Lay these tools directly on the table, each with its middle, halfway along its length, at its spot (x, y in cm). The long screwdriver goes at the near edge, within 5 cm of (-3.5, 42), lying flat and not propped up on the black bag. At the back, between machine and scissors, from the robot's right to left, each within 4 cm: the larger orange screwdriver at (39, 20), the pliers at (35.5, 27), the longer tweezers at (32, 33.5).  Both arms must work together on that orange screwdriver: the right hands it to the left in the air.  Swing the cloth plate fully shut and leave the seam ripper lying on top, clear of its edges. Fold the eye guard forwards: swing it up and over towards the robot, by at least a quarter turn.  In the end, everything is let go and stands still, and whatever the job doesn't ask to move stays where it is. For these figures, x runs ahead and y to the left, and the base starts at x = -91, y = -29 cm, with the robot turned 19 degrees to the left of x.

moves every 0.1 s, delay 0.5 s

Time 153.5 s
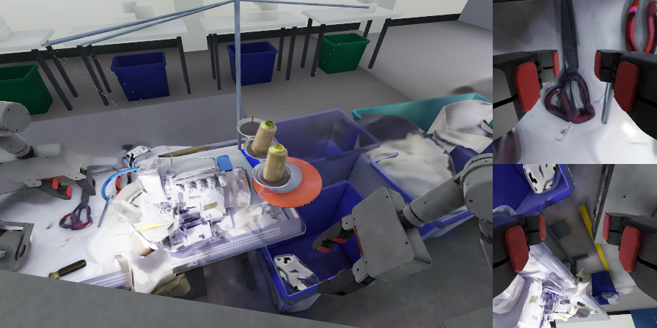C545 R555670316463593502492499400106e617614269 L341675383492596526599505509081e359601295 E508545

L513502491493535504500
L513501492493534504500
L511500493495528504500
L509500495496523503500
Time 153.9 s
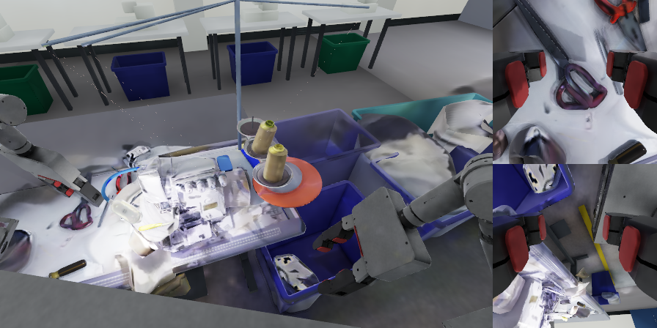C545 R555670316463593502492499400106e617614269 L347676379498598518590509457106e354594297 E508545

L507501496497517502500
L505500498498511501500
L502500499499505501500
hold
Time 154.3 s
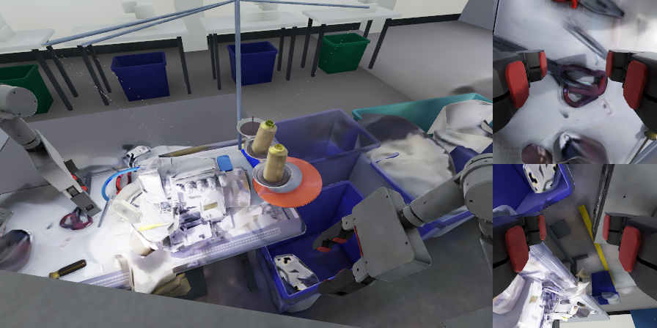C545 R555670316463593502492499400106e617614268 L353676376499600509558508419106e353588301 E508545

hold
hold
hold
L502504501499500500460
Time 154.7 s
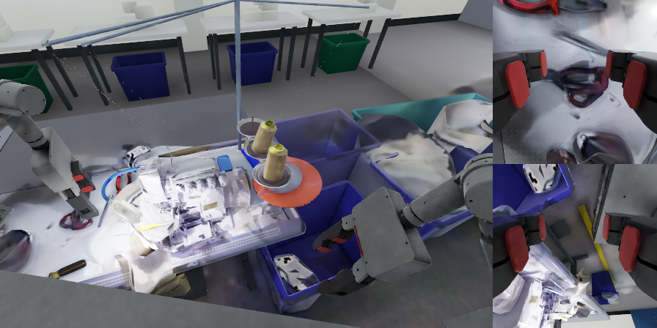C545 R555670316463593502492499400106e617614268 L354677375498600506543506410106e354586303 E508545

L505507502499500499460
L506508504500500499460
L506508504500500500460
L507508504500500500481
L507508504500500500479
L506509504
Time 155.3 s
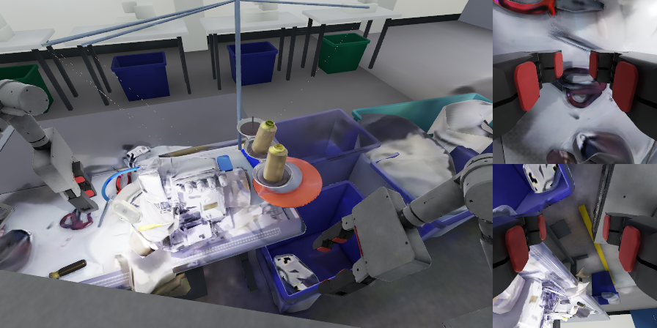C545 R555670316463593502492499400106e617614268 L356678375499600504543504410068e355586304 E508545

L506509503
L506508504
L506508504
L505510503
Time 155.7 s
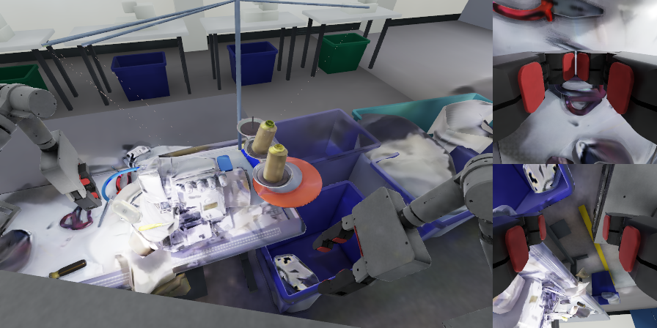C545 R555670316463593502492499400106e617614268 L358681376499600504543504410002e357587305 E508545

L504510503
L502512502
L501513501
L501513500
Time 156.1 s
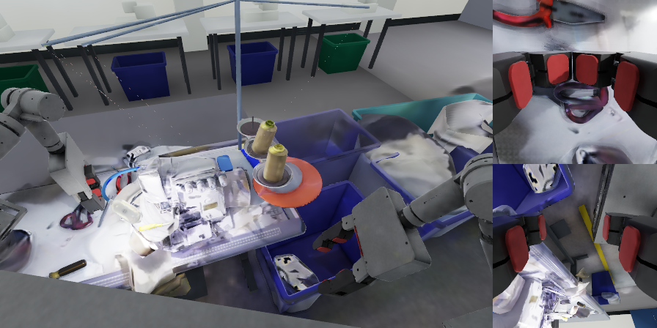C545 R555670316463593502492499400106e617614268 L361685378499600504543504410002e359588305 E508545

L500513500
L500508500
L500502500
hold
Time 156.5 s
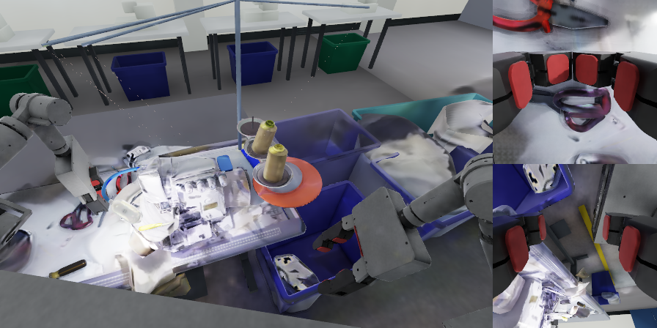C545 R555670316463593502492499400106e617614268 L362689379499600505543505410002e360589306 E508545

hold
L499501500
L498503500
L499503500
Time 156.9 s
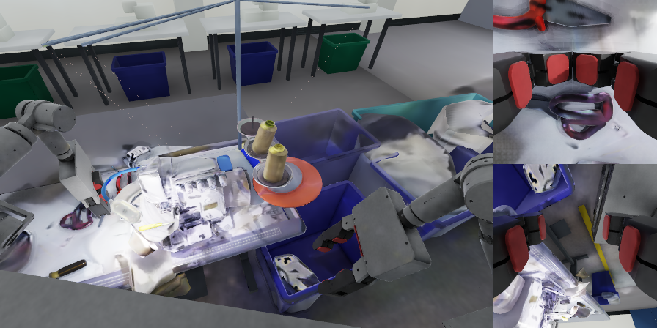C545 R555670316463593502492499400106e617614268 L362692378499600504543504410002e361590305 E508545

hold
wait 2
L497501505501500500499
L494501510502500501499
L493500513503500501499
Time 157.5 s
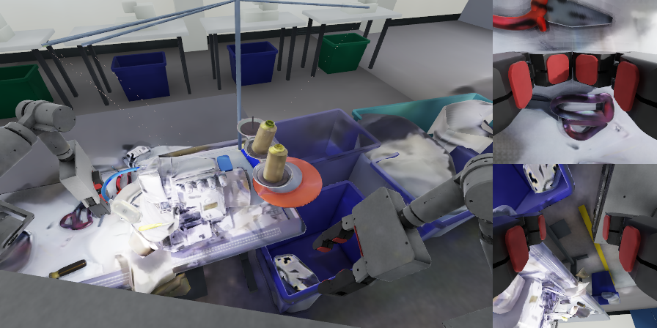C545 R555670316463593502492499400106e617614268 L362693379499600505543505410002e361590305 E508545

L493500513
L494501511502500501500
L494500512503500501500
L494501511503500501500
L494500512
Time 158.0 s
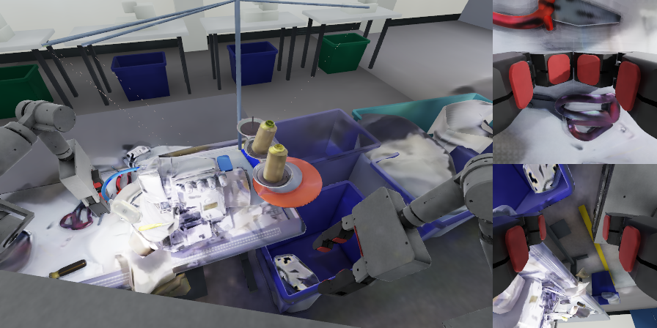C545 R555670316463593502492499400106e617614268 L360693382498600507543507410001e361590306 E508545

L493501513502500501500
L494500512503500501500
L494500511
L494501512502500501500
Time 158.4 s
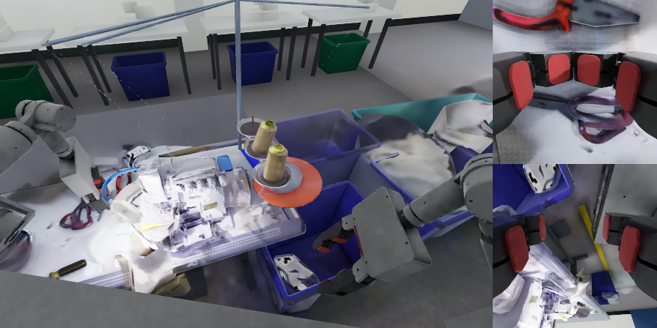C545 R555670316463593502492499400106e617614268 L358693387497599511543511410001e361589307 E508545

L494500514503500501500e501500501
L494501513503500501500
L495502511503500501500
L495501511
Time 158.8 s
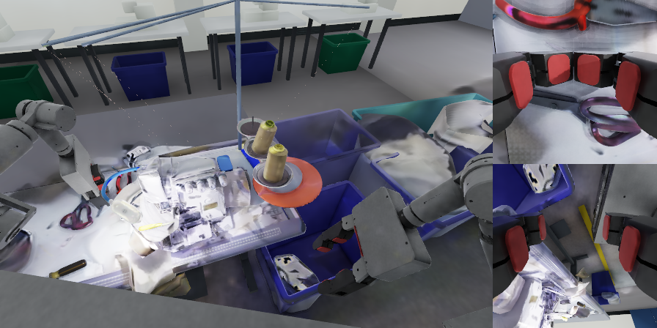C545 R555670316463593502492499400106e617614268 L354693392496599514543514411001e362588308 E508545

L495500512502500501500
L495499514503500501500
L495500513503500501500
L495500512
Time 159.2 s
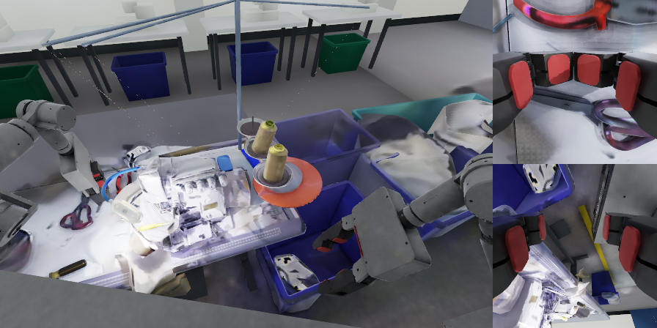C545 R555670316463593502492499400106e617614268 L352693397494598518543519412001e363586309 E508545

L498494506
L500488503e496499498
L500476501e493497498
Re501499496 L499467501
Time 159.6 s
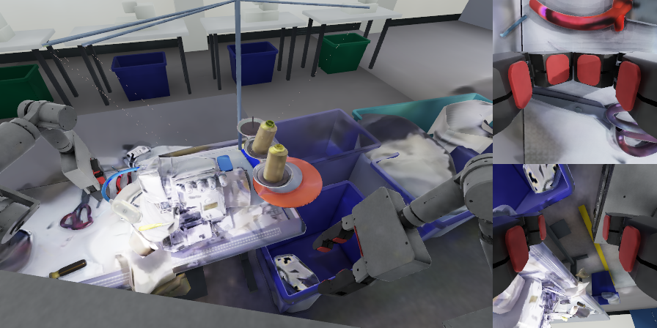C545 R555670316463593502492499400106e617615269 L350693402493597521543522412001e364585310 E508545

Re501496494 L499477501
R500498499e500496495 L499495500
Re500497495 L500502500
Re499497495 L500503500
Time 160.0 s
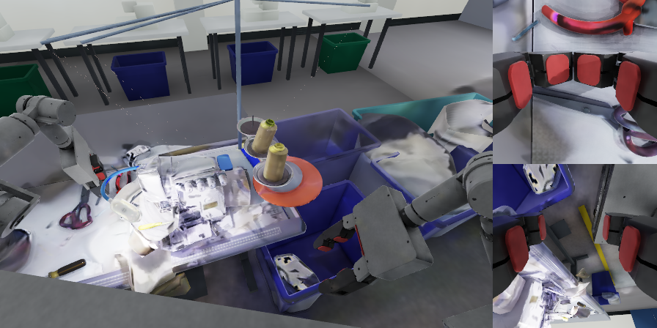C545 R556670317463593502492499400106e617614269 L350687404493597522542523412001e364582311 E508545

L500500500
L500500500
hold
hold
